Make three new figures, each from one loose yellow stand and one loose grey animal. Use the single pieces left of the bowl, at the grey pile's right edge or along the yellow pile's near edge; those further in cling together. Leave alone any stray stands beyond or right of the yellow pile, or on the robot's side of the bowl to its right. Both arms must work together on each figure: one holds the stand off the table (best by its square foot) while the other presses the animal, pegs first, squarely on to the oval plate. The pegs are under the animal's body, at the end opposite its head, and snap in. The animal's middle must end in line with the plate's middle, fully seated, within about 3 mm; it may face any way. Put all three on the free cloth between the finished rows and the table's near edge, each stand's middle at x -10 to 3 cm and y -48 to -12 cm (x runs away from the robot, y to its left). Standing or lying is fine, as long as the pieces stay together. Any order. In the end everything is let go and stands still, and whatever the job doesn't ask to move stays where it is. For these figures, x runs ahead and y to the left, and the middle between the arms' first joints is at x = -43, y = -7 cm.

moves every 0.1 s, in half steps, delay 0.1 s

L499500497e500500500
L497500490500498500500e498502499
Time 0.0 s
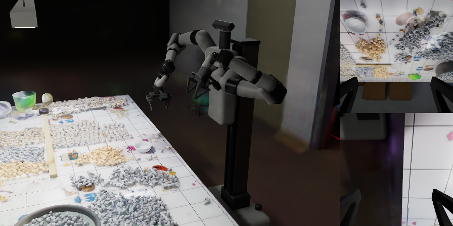C520 R487678747503600502405503467089e517588814 L524626645449585485532502405089e618620633

L493502485502496501500e496502499
L487502476503492503500e496504499
L484502467505490504500e495506496
L481504464507490505500e493508495
L476504458509488505500e491510495
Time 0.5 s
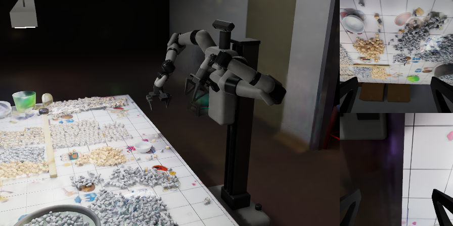C520 R487678747503600502405503467089e517588814 L521628640449585486535505406089e617620632

L474506453509486505500e489510494
L472506448508484507500e487510494
L469510449510486508500e486512493
L467516448511486506500e484512492
L466518446511484504500e480512491
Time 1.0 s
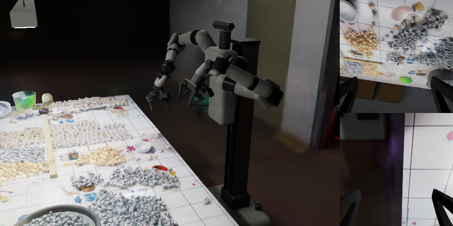C520 R487678747503600502405503467089e517588814 L514633629449585489544515411089e613622630

L465520448511486504500e478512490
L462524451511486506500e477512492
L459530454511488506500e475512491
L457536458511490504500e472512490
L456538462510490501500e469512491
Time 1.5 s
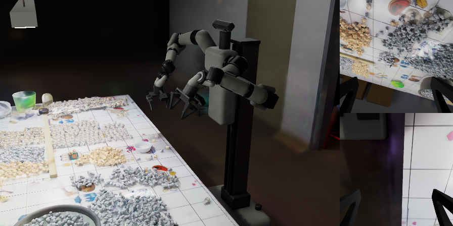C520 R487678747503600502405503467089e517588814 L505642619449586493552524418089e607625627

L453540471508490501500e467510491
L452542479508494503500e467508493
L452546486506496502500e467508493
L453550494504498499500e464506494
L452550504505502498500e461504495
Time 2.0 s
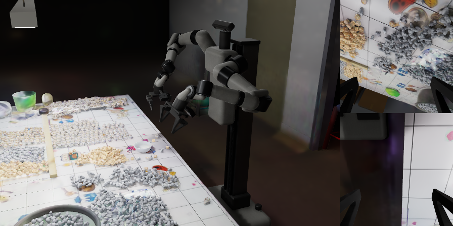C520 R487678747503600502405503467089e517588814 L494657616452588497555528422089e598626625

L452548511503504499500e460502494
L452546515501504498500e461500497
L457546525499508497500e461498497
L460546531497510497500e460496499
L462544536494512498500e460494499
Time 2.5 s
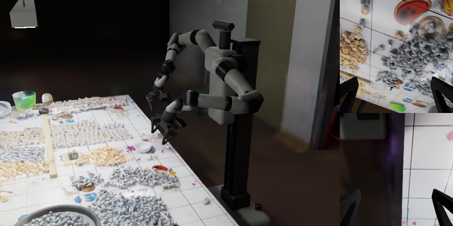C520 R487678747503600502405503467089e517588814 L484672622457590501551526418089e589626624

L465544539492514497500e462492500
L469540540491516497500e461490501
L473538541491518497500e463490502
L477532543490518499500e465488503
L482532540490518499500e469488504
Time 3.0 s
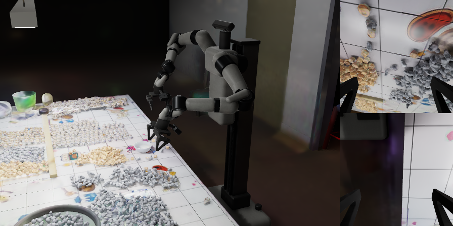C520 R487678747503600502405503467089e517588814 L479685634462593501539517409089e580623624

L487530538490518499500e469488504
L489526532488518498500e472488503
L491522531488518498500e473486503
L492520529489518501500e477488505
L494518523491516501500e480490504
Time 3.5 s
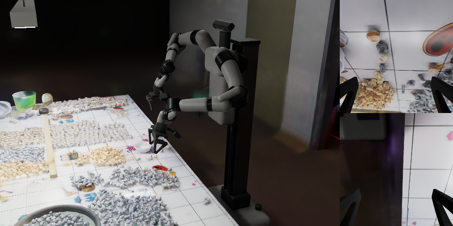C520 R487678747503600502405503467089e517588814 L479693643466594498523507403089e574620625

L497516520492514499500e482490504
L497512516492512499500e484492503
L494508513493510502500e486494504
L495506509496508501500e490496503
L496502505e493498502
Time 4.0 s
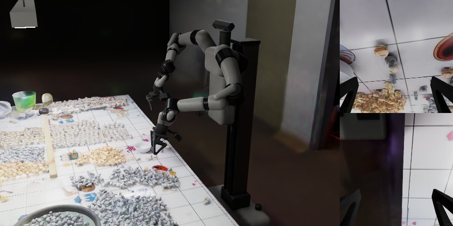C520 R487678747503600502405503467089e517588814 L480697647467594497514501401089e571618626

L495500502e496500501
L496500501
hold
hold
L496500501
L497500501
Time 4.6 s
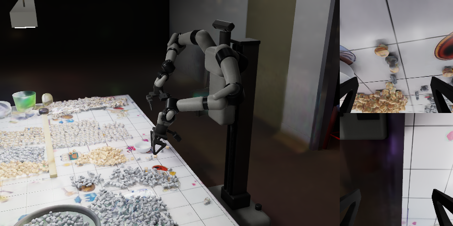C520 R487678747503600502405503467089e517589814 L480697647466594496513501401089e571618626

hold
hold
hold
R490504486496506501460 L497506501502502501460
R483506471490512503460 L497510501504506499460
R472512452484522503460 L499512502505508498460
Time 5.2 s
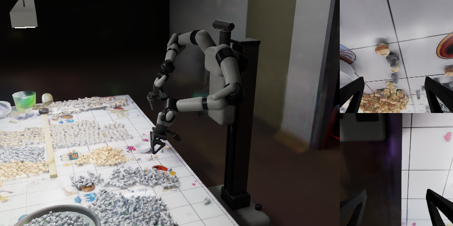C520 R484677744501600499404500471054e515591813 L479698648466594498511502401054e570618626

R471518443480526502471 L498512499507506498480
R466522440480526504486e471548475 L496510501506504500495
R470524439480524502500e472548471 L496510499504504499500
R475514455487516502500 L501510503504504499500
R472510452487516502500 L500510500504504499500
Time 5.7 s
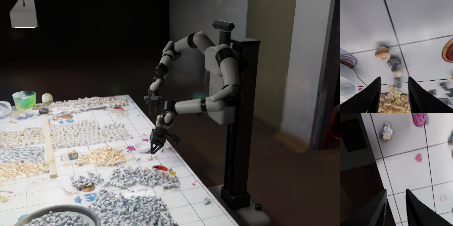C520 R476681730495598482401494491023e510603808 L478700648467594504506506400033e568620627

R472518448485520501500 L498510499505504498500
R473520450485518501500 L499510497
R480520447485516499500 L497508501504504499500
R470520445487520500500 L497506501504504499500
R469518443487520502500 L501508498504504499500
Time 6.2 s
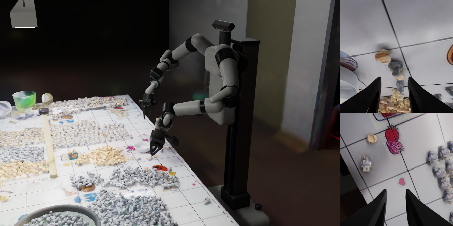C520 R467684718489595471401492509023e506616801 L478702648468594509502510400033e567621628

R474518440485518501500 L500508500
R470522439485518499500e494550456 L498510499504504499500
R470522441485518499500e495544454 L499510502505504498500
R467516438485518501500 L500510500
R466514433482518502500 L497508501503502499500
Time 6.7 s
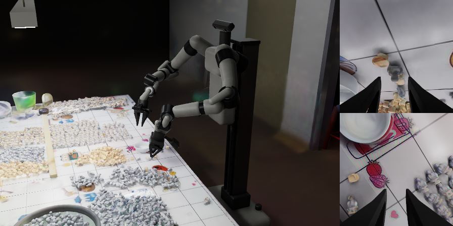C520 R458689704482591463404492527023e505630790 L477704648469594513498513401033e566623629

R470518434484516503500 L498508499504502499500
R469520436485516501500 L497508501
R465518435484518503500 L496508501
R465514437484516503500 L496508501
R472518440484514503500 L497508501
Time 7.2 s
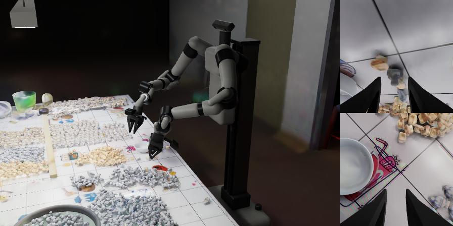C520 R450694688475585454409495541023e506640777 L476706648469594515497514401033e564624630

R470516447486516504500 L500508500
R475514457489514502500 L500506500
R483512462491510501500 L500506500
R487506476495508502500 L500506500
R487508483495508502500 L499504502
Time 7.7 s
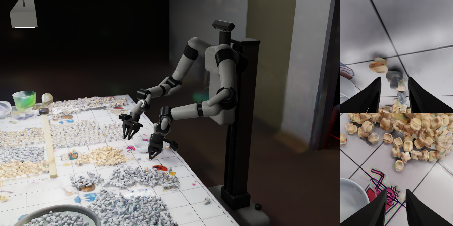C520 R444697679468581451414497551023e508645767 L476707648470594515497514401033e564624630

R487508483493508502500 L500504500
R489512488494508500500 L500504500
R493508489496506501500 L502504501
R493506491495504502500 L502504501
R493504491495504502500
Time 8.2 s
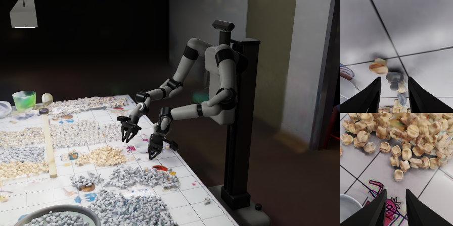C520 R442699676465578448417499555023e509646763 L477707648470594515497515401033e564625630

R494508494497506501500 L499502497
R492508493497506501500
R495504490
R495502496
R496500499
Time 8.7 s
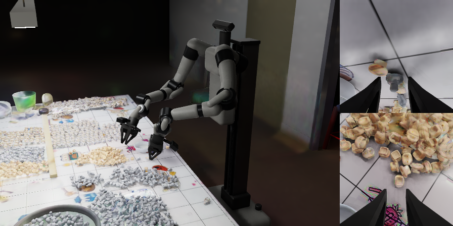C520 R442700674464577448418500557023e510647761 L476707648470594515497515401033e564625630

R496500501
R496500501
R496498501
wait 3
R494508494506500496500 L499502502
R489514490511500491500 L497504501
